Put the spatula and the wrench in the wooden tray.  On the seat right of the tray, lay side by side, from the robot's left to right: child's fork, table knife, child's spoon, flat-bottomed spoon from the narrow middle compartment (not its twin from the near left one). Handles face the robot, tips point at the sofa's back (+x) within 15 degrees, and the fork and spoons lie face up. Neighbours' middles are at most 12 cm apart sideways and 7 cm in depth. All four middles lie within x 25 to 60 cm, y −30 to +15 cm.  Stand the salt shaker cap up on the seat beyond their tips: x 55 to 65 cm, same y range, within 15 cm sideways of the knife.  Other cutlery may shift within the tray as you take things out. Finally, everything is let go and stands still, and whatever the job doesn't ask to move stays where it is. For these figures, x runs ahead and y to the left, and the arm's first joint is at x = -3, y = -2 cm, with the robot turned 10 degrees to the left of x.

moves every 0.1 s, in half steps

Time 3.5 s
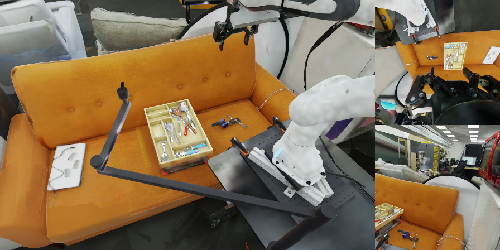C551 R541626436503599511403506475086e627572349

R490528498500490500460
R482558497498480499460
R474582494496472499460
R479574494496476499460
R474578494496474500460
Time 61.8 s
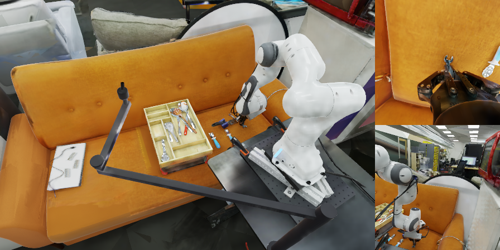C551 R593821505503600496418500443011e603654468

R500500500500500500490
R500500500500500500490
R490504498500494500490
R490504498500494500490
R490494498500494500490
R490482498500494500490
R500482500500508500490
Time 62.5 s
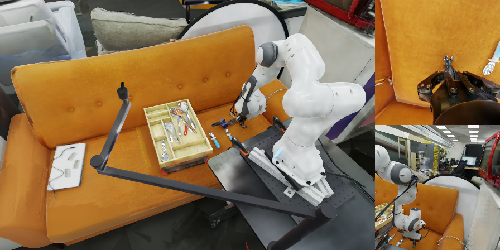C551 R593821505502600496415500447011e603653468

R514480501501522498490
R528480505501536498490
R539478505501542496490
R545462505501546496490
R550446504501548496490
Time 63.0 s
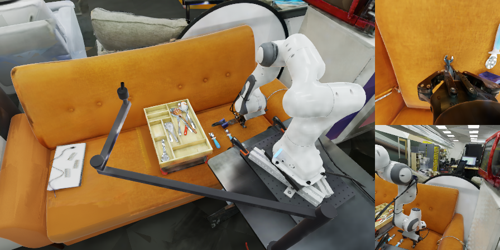C551 R595821505502600495406500467011e603652468

R547414506502548494490
R540384507504548495490
R528392506503534497490
R518410503501520498490
R516434498501510498490
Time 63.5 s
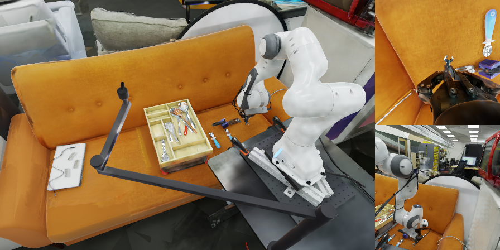C551 R599811506502600496401501488011e604644468

R514454497
R515464500
R514466503
R513468505
R509474506
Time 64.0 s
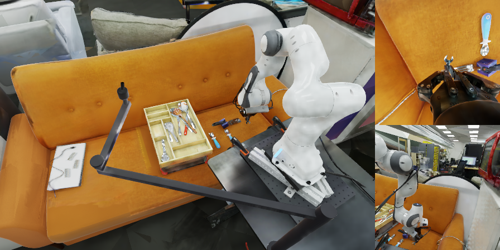C551 R600807506502600496401502490011e604640468

R506484502
R502494501
hold
R500506500
R499508502
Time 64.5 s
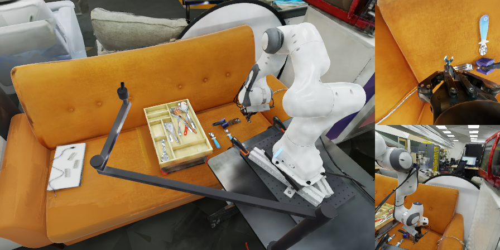C551 R601805506503600496400502490011e604637468

R499508502
R499508502
R499508502
R499508502
R499508502
R499506504
R499506504
R498504506
R498504506
R499502504
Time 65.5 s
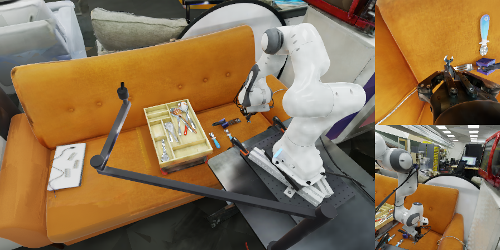C551 R601806506503600496400502490011e604638468

hold
hold
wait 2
R476460491500512500490
R453422482501526498490
R429388468499538497490
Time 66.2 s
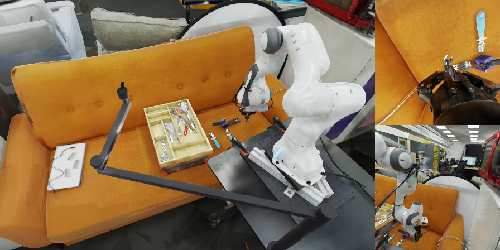C551 R598803506502600497400502497011e602636468

R411362452498544495490
R433382452497532497490
R432384437497536497490
R435390425495542496490
R434402421495542496490
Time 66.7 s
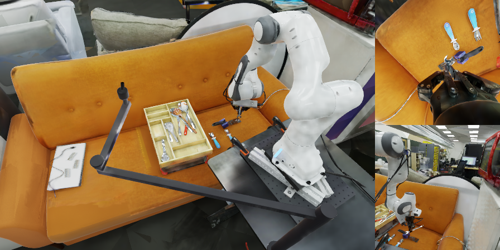C551 R582787501502600498402503521011e590620463

R428410420495540496490
R430418421497536497490
R454436437497528497490
R458444436497526497490
R456450436497528497490
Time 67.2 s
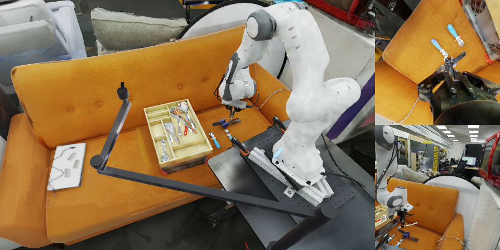C551 R569778491503600497408504540011e579611455

R445452431497532497490
R456458442499524497490
R451462438499524497490
R448466435499526497490
R442468430499530497490
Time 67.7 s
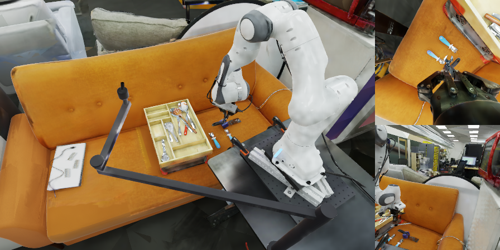C551 R558776482503600496416505554011e571608449

R456472442499522497490
R452472441499522497490
R451474438499526497490
R445474433499530497490
R458476443499522497490
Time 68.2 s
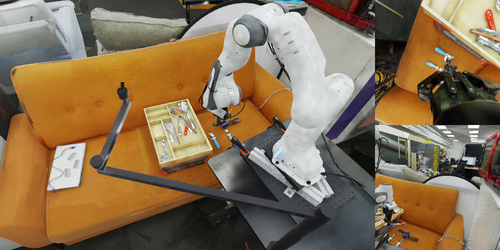C551 R547775473503600495425505566011e562607442

R454476441499522497490
R451476438499524497490
R445476433499528497490
R457476446498522499490
R451476444498524499490
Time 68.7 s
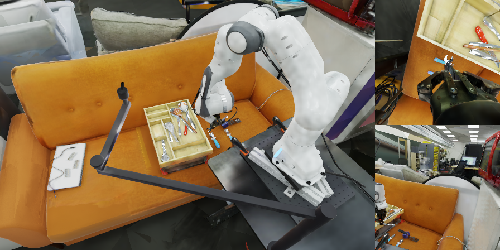C551 R536775463503600496435505575011e554607434

R446478445498526499490
R438478439498530499490
R451480449498522499490
R448480445497522497490
R446482445497526497490
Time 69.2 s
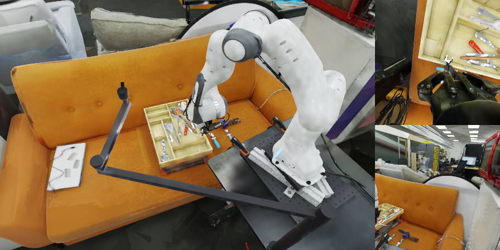C551 R525774453503600496446505584011e548607425

R439482442497530497490
R451482455497522497490
R450484452497522497490
R448486452497526497490
R440488444497530497490
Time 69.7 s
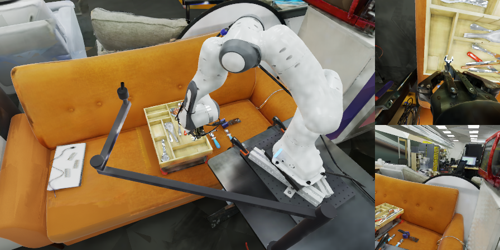C551 R514773444503600495459505591011e543607414

R453490456498524499490
R450494452499524497490
R448498452497526497490
R439502446497530497490
R451502460499522497490
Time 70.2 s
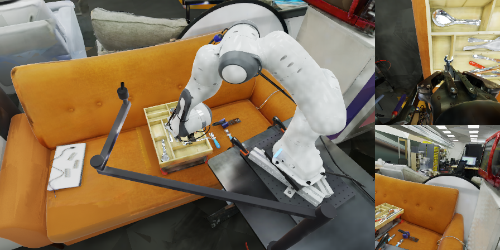C551 R503772434502600495473506596011e539608404

R453520467499514497490
R456536474499510497490
R467536485497506497490
R481542493499506497490
R492546499
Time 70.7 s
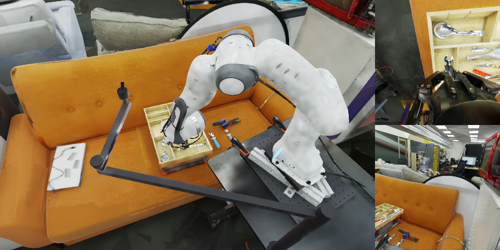C551 R496778430502600495477505597011e536614399

R499534502
R500534500
R498530499
R496528499
R494520498
